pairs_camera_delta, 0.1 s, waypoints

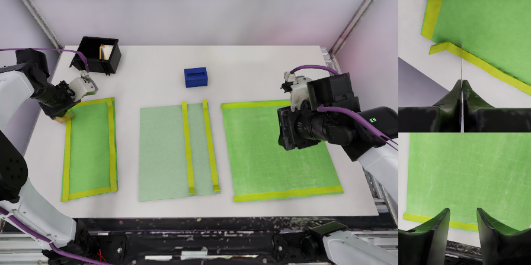R 233 14 600, -15 -5 99, 96 -25 13, 35. L -445 -64 740, -6 16 99, 57 82 -10, 1. Camera 709, 1 -45 -89

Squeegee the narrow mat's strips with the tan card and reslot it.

R: position x=+1 y=+0 z=+0 rotation rx=-0.1 ry=+0.2 rz=+0.5 grip=+1 | L: position x=-1 y=-14 z=+24 rotation rx=-3.5 ry=+1.4 rz=-0.8 grip=-1
